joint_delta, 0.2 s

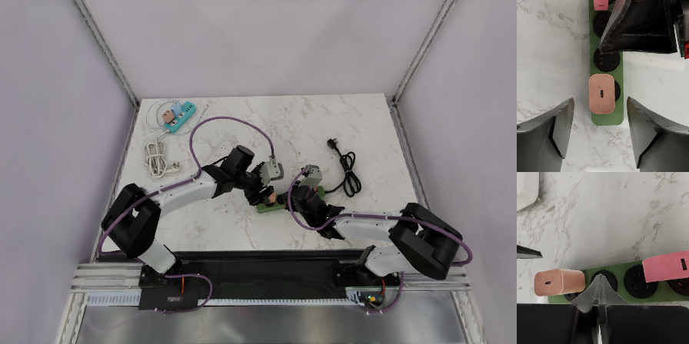R joints 51 78 25 21 27 45, 256 -66 66, 82 32 -48, 10 -90 -43, 0. L joints -42 90 55 -13 26 27, 250 4 93, 15 -72 -67, -98 -20 0, 55. Camera -172 1 949, 50 3 -86, 0 -100 -3

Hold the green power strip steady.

R494520470559487496500 L489527487538489487499
